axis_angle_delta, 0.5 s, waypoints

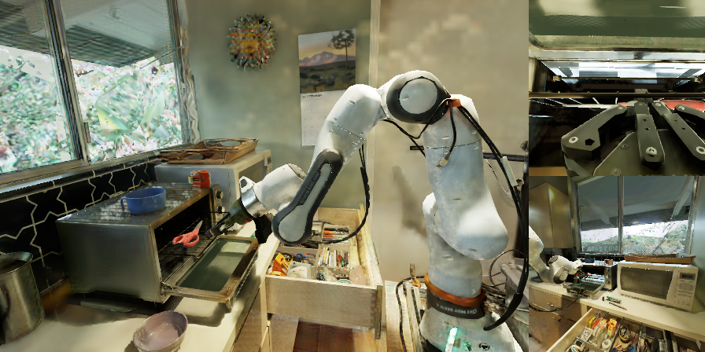R 662 92 154, 81 12 -57, -14 99 0, 3. Camera 193 758 508, 37 -90 -22, -93 -37 -5

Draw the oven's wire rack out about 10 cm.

position: 0.3 0.1 0.1; rotation: -0.29 0.92 0.27 0.1; gripper: 1.5
